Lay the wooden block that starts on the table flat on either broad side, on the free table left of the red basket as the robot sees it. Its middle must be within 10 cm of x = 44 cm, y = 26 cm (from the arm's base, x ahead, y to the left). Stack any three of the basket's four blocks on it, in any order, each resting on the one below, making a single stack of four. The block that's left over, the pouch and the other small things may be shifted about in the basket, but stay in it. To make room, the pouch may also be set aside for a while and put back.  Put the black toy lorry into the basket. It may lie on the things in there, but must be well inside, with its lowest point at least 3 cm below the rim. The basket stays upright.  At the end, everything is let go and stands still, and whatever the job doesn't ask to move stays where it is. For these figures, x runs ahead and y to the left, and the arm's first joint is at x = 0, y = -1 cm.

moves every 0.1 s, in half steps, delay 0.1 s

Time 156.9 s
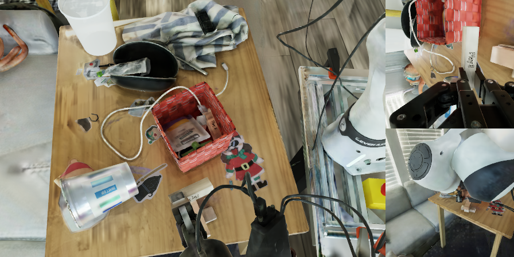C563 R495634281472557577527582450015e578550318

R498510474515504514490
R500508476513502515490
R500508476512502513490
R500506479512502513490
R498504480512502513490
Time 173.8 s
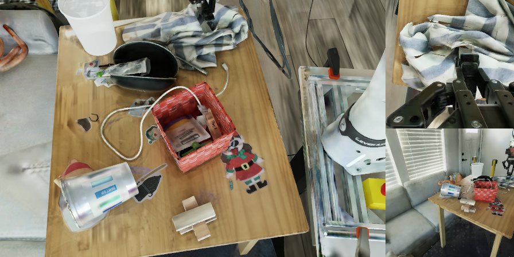C563 R508636396498600500407498464023e615540347

R509494498
R507498499
R507498499
R506496500
R503496500
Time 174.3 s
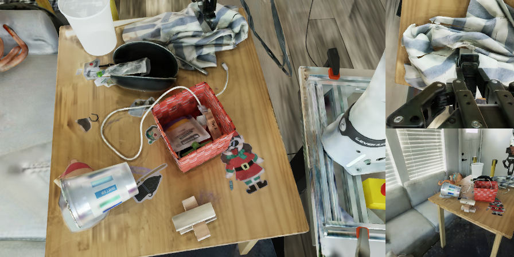C563 R509636395499600499407499464023e615540347

hold
hold
hold
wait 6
R494488476
R491476449
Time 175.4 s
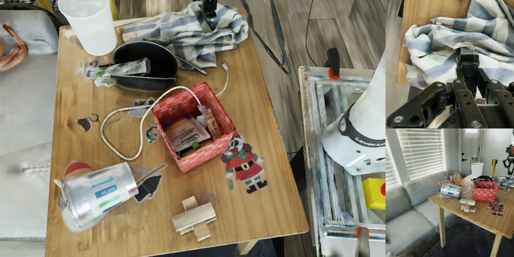C563 R509635395500600500407500464023e616540347

R490472441
R490464426
R490458417
R491462424
R489466416494498503490
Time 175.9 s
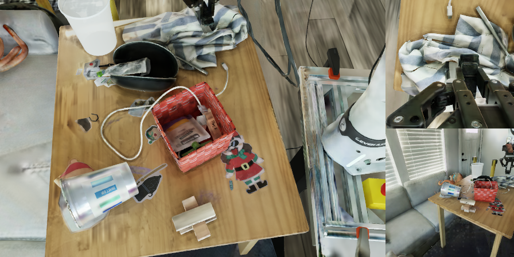C563 R507630384501600502407502464023e617540345

R488472409490498501490
R488478409487498501490
R484484401486498499490
R483488397482496498490
R482490390480494496490
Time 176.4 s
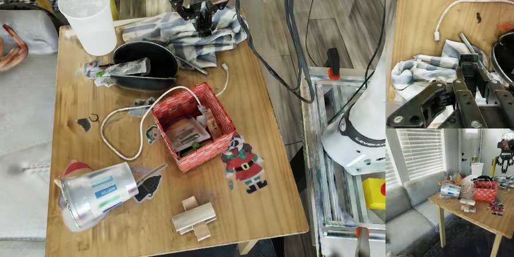C563 R505627371502600500407502462023e619541344

R480492389478494496490
R475496388479494495490
R473498390478494493490
R476500417482496495490
R476500417482496495490
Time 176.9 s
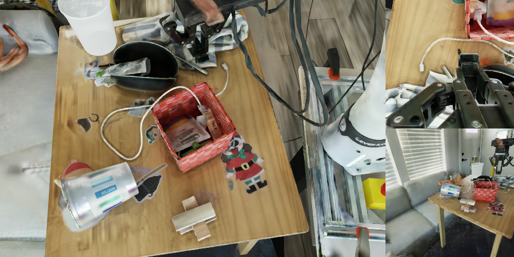C563 R503625351506599490409501458023e616540343

R476500411481496493490
R474498397479496495490
R476498417482496495490
R477502418483496493490
R480504421483496493490
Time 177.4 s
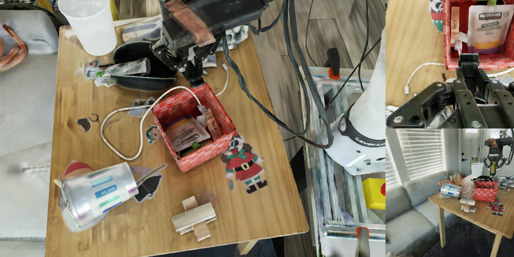C563 R500625339509598484411501455023e612540343

R480506421482498495490
R481506425483498496490
R484502444486500496490
R489510458490500498490
R492514467490502498490
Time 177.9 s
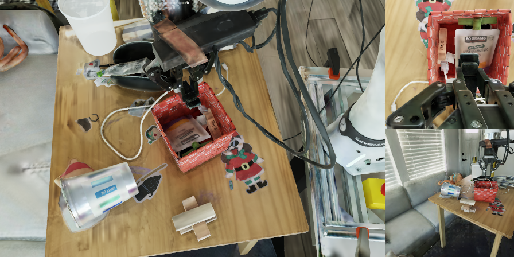C563 R499627329512597479412501453023e608540343

R494518470492502500490
R494520470492502500490
R496522469493502501490
R496524469493502501490
R496524469493502504490
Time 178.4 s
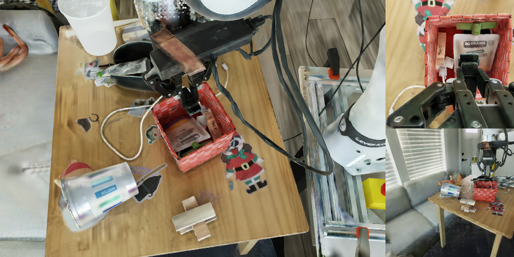C563 R499629326515597479412503452023e607540342

R496524471493504504490
R494520476493504504490
R494514478493504504490
R493512480491504505490
R491510481491504505490
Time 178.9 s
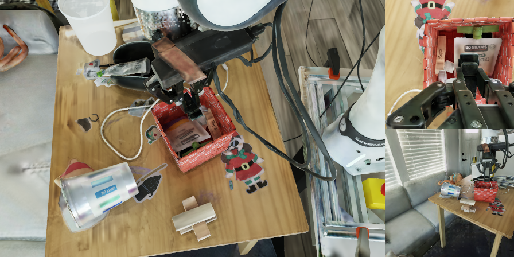C563 R499631325515596479412503452023e606540342

R491510481491504505490
R491510481494504505490
R495508486496502504490
R498504491
hold
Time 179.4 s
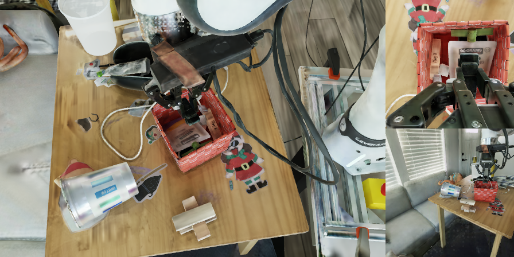C563 R498632323513596476412501453023e606540342

hold
hold
hold
hold
hold
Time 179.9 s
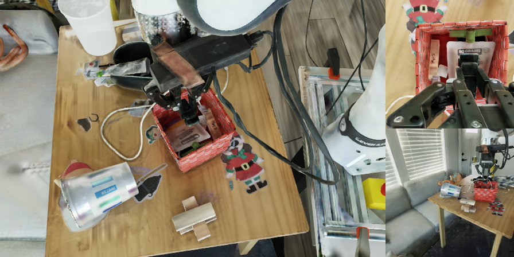C563 R498632323513596476411500454023e606540343

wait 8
R500524506
R498542507
R495556510
R492548510
R490546509
